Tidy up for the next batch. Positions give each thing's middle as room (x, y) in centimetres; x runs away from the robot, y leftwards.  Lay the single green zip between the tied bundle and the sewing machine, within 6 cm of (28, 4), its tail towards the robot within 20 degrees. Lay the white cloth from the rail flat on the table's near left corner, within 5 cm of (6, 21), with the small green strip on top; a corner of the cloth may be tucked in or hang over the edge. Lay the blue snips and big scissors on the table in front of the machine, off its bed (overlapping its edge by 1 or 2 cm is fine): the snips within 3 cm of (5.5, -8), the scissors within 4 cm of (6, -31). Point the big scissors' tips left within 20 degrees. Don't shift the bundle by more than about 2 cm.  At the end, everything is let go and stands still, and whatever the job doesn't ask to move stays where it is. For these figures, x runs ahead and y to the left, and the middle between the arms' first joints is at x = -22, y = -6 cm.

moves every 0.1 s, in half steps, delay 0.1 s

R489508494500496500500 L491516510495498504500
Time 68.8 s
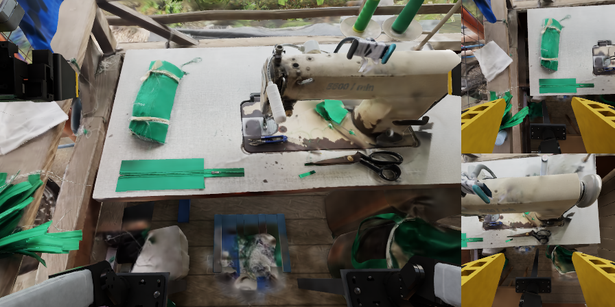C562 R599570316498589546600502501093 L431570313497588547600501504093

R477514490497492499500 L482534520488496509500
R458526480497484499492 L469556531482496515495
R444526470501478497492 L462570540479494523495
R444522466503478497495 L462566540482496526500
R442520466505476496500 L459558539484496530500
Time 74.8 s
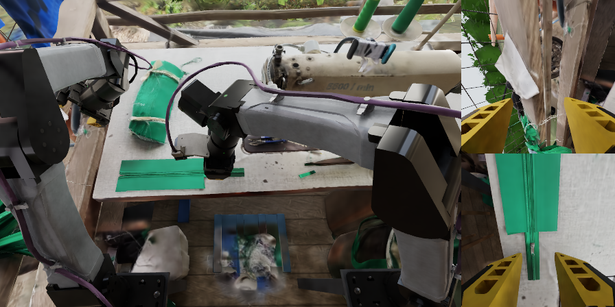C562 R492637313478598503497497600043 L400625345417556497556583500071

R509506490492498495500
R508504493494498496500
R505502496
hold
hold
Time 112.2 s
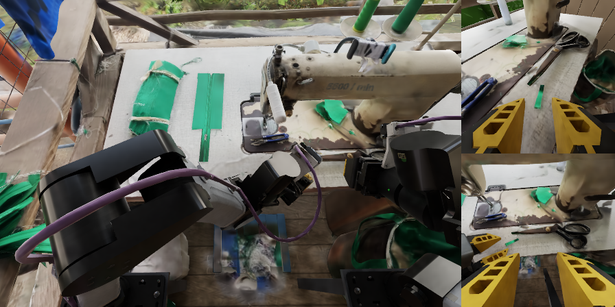C562 R573614304502572569600500497049 L548639312569549553561501421035

L528482513505510492500
L529482515505508492500
L529480515505508492500
L524482512505508492500
L515484507503506492500
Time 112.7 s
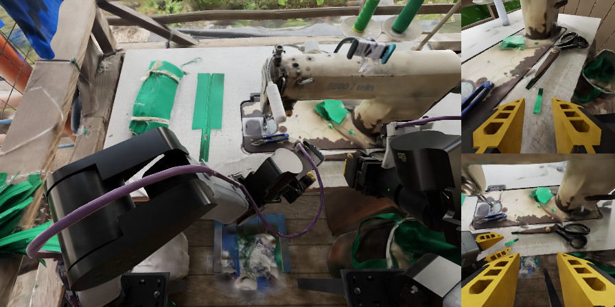C562 R573614304502572569600500497049 L550639313570549552559500419035

L510488505504504494500
L508488503504502494500
L508488503504500494500
L505488502
L503492503
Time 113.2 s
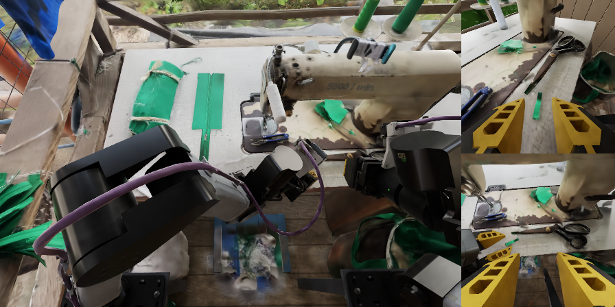C562 R573614304502572569600500497049 L551637314573547550557500418035

hold
hold
hold
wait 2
L496520501
L496534500
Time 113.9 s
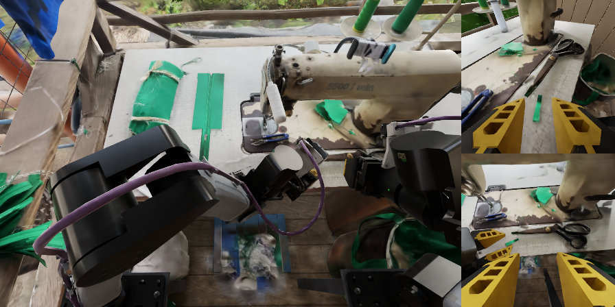C562 R573614304502572569600500497049 L552637314573546551557500418035

L494542500
L494530500
L494520500
L494516500
L494522500
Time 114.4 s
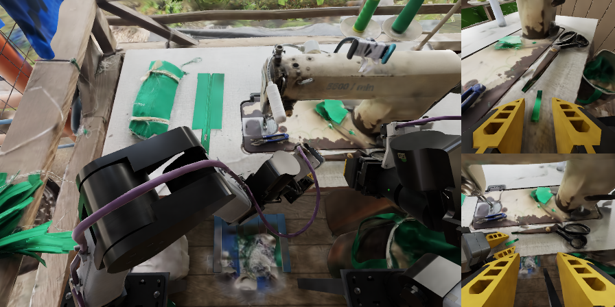C562 R573614304502572569600500497049 L552642314573546551557500418035

L491526499
L491522499
L489526498
L488532496496500506500
L487534494496500506500
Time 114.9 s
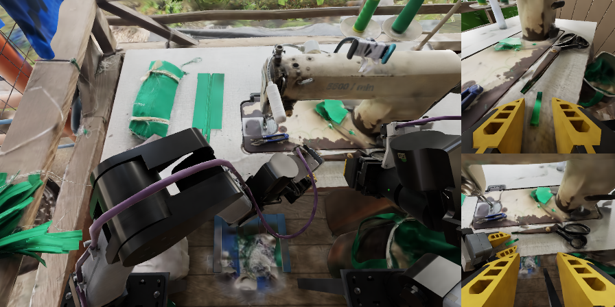C562 R573614304502572569600500497049 L553643315574543552557500418035

L485534495495500508500
L485534493493500509500
L483534494494500511500
L485534493494500511500
L485534493494500511466
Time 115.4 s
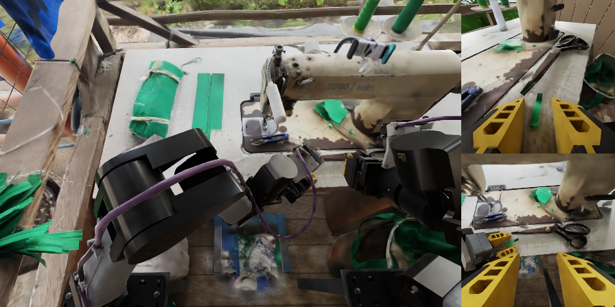C562 R573614304502572569600500497049 L553643315575541552557500418035

L485534493494500511466
L486534490493500509487
L487534488493500509493
L487532488493500509493
L487532488494500511493
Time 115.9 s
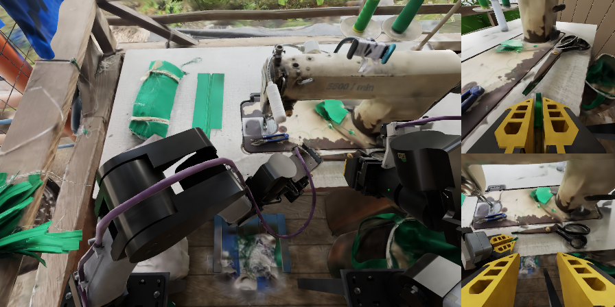C562 R573614304502572569600500497049 L553643316575540553557500418008

L487532488492500512493
L487532488492500512493
L487532488494500511493
L488528490493500509493
L488528490493500509493
L488528490493500509493
L488528490493500509493
L488528490493500509493
L494496496498500505493
L500464500500500500493
L500448500
L500430500
L482416486507494497493
L465404470517488489493
L447392469524482484493
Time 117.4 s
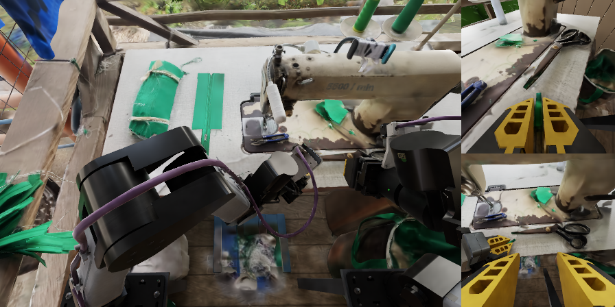C562 R573614304502572569600500497049 L549643313571548551558501418008

L446380476528478479493
L446370488532476473493
L470370505531480469493
L470366516530480465493
L463366521528480461493
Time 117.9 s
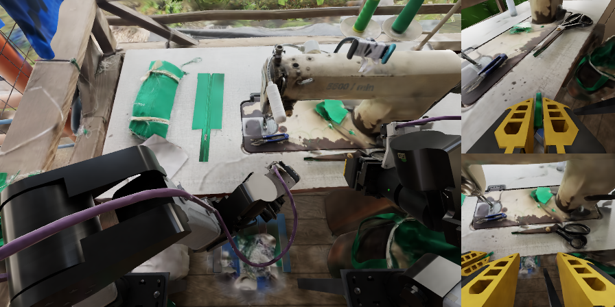C562 R573614304502572569600500497049 L533642304563551558564509423008

L444368517526480462493
L464374522524482463493
L461376532523480464493
L451382536519480465493
L431392533516480468493
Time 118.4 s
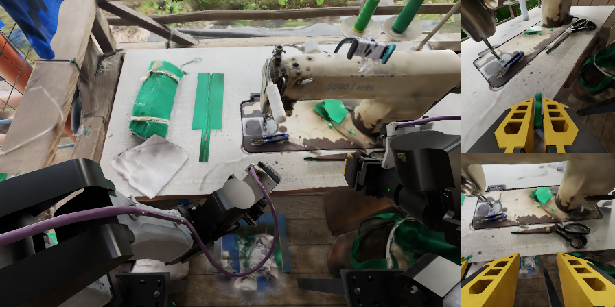C562 R573614304502572569600500497049 L522636303560548564569510428008

L451404527515484471493
L453414522510488475493
L448422520506490476493
L431424522505488479493
L453426518507492478493
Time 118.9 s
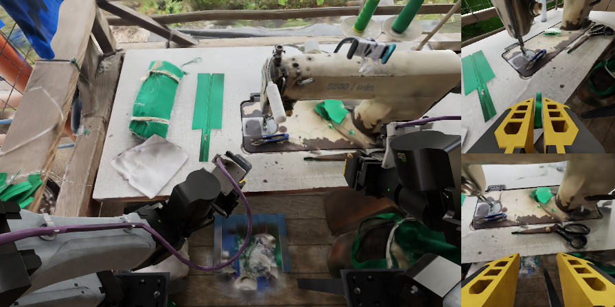C562 R573614304502572569600500497049 L506631307553548570577508436008

L456436515506496483493
L447442514503498486493
L432442517504496488493
L454440513508500486493
L457450510507502491493
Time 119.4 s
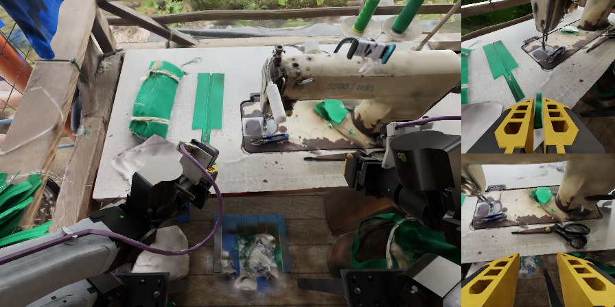C562 R573614304502572569600500497049 L489627310547551572583502445008

L450460508504504494493
L433456515505500496493
L456450515511504494493
L461454515511506496493
L457454521512508498493
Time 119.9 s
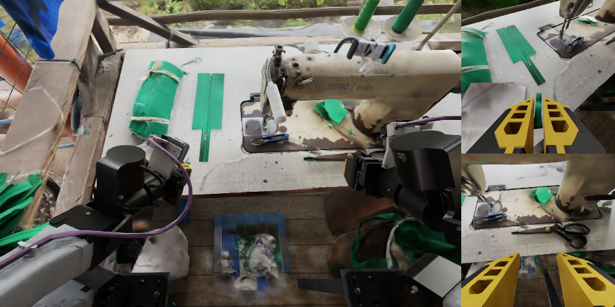C562 R573614304502572569600500497049 L476630310542560568586498449008

L439450532515504499493
L462438534520506497493
L464438540523510500493
L456446542520510501493
L439454547519504504493
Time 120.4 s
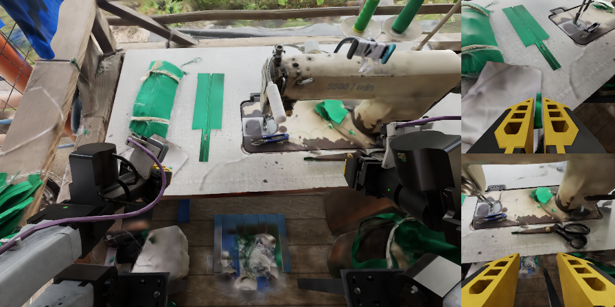C562 R573614304502572569600500497049 L463635310539567563588494453008

L442454545519506506493
L449456545522508507493
L470460544524510506493
L489466543528512506493
L501468542530512506493
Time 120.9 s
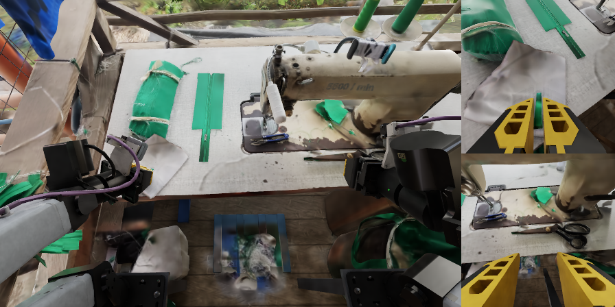C562 R573614304502572569600500497049 L451639311536573559590491457008

L499468548534508504493
L499468548536506504493
L497470544536506504493
L497468537532504505493
L495470532527504505493
